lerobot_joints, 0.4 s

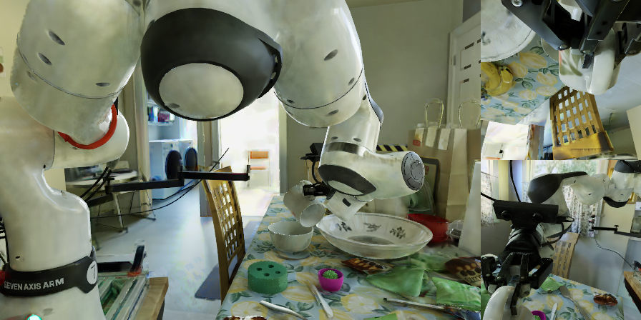R joints -48 64 67 -115 23 133 64, 515 336 207, -27 93 -26, -96 -28 1, 18. Camera 269 -479 375, 7 99 -9, 100 -7 -3
{"j1.pos": -47.9, "j2.pos": 63.7, "j3.pos": 67.2, "j4.pos": -114.9, "j5.pos": 22.9, "j6.pos": 132.7, "j7.pos": 63.7, "grip.pos": 22}

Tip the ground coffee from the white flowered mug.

{"j1.pos": -59.0, "j2.pos": 50.0, "j3.pos": 64.6, "j4.pos": -120.5, "j5.pos": 21.3, "j6.pos": 132.1, "j7.pos": 64.5, "grip.pos": 0}
